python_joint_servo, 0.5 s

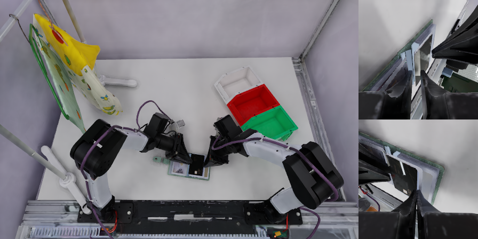R joints 34 88 41 -21 -23 46, 183 -69 29, 6 53 -85, -11 -84 -53, 0. L joints -33 108 43 11 51 -41, 199 -2 23, -12 -85 -51, -9 -50 86, 11. Camera -134 2 972, 48 3 -88, 1 -100 -3
right.servo_j([0.598, 1.531, 0.716, -0.366, -0.408, 0.800])
right.gripper.move(0.000)
left.servo_j([-0.578, 1.885, 0.751, 0.183, 0.887, -0.720])
left.gripper.move(0.011)

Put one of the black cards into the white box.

right.servo_j([0.593, 1.533, 0.704, -0.384, -0.375, 0.791])
left.servo_j([-0.580, 1.907, 0.755, 0.202, 0.891, -0.730])
left.gripper.move(0.012)
